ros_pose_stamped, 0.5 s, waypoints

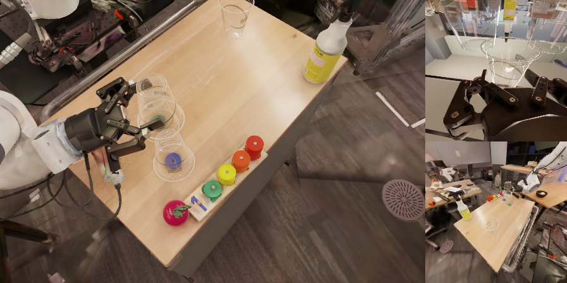R 623 -108 172, 48 84 27, -87 49 1, 87. Camera 897 -267 601, -30 34 -89, 74 67 1
pose: {position: {x: 0.6232, y: -0.1076, z: 0.1716}, orientation: {x: -0.302, y: 0.523, z: 0.403, w: 0.688}}
gripper: {position: 0.0866}

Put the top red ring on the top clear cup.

pose: {position: {x: 0.6063, y: -0.1419, z: 0.2100}, orientation: {x: -0.306, y: 0.552, z: 0.403, w: 0.663}}
